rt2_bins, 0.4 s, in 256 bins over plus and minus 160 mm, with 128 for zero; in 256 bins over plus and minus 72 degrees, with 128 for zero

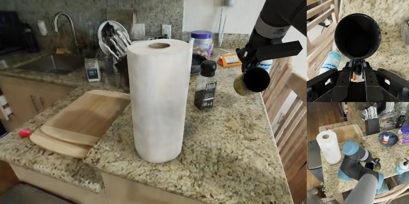R 530 55 167, 44 -39 -81, 47 87 -16, 15. Camera 156 602 384, 76 -38 -52, -46 -89 -2

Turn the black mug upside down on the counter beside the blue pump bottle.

0 164 104 119 112 87 115 254
